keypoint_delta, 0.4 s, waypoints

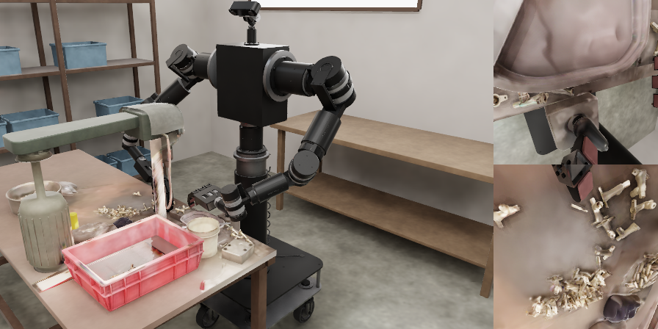R -460 886 1965, 64 76 15, -16 32 -93, 117, tips -37 84 167, 69 210 227, 66 239 203, 64 257 170. L -119 873 1784, 46 21 86, 81 -49 -31, 117, tips -33 -86 173, 54 -218 212, 49 -244 186, 47 -262 154. Base. Camera 924, 0 34 94, 100 0 0

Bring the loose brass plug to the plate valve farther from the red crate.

R511504512504492504508498505t500500500i501500500m501500500r501500500 L502498501496506501502500498t501495492i501500500m500500500r500500500 B500500501
